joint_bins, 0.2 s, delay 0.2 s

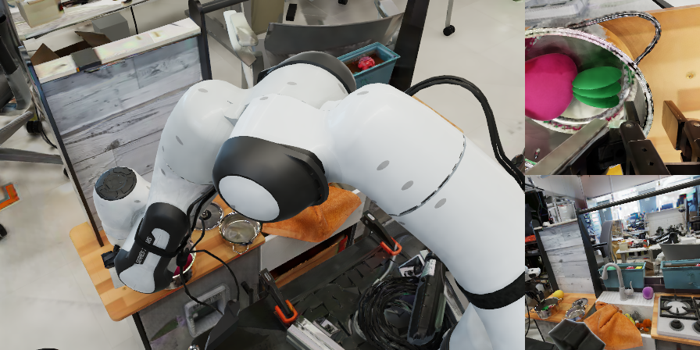R joints 36 58 -7 -99 -8 165 46, 584 331 54, 19 -2 -98, 10 100 0, 28. Camera -83 422 992, 59 -36 -72, -52 -85 0

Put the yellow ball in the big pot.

128 116 128 120 128 124 127 82
